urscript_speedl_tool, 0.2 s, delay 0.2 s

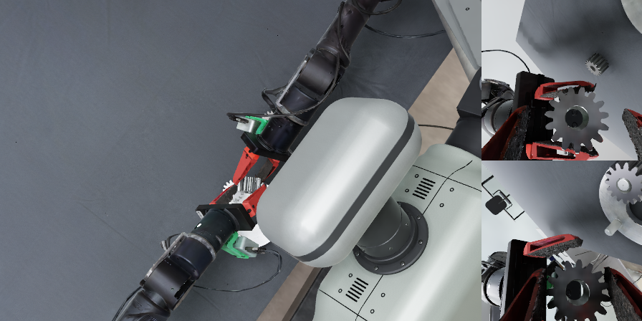R 16 1072 158, -52 48 -71, 71 70 -6, 42. L 10 1068 142, 53 47 71, -71 70 6, 68. Camera 1205, 0 98 18, 100 0 0

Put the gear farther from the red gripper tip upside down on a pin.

speedl(in_tool([0.000, 0.002, 0.001, 0.00, 0.02, 0.01]), a=5) # right
rq_move(255) # right
speedl(in_tool([0.000, 0.000, 0.000, 0.01, -0.01, 0.03]), a=5) # left
rq_move(178) # left
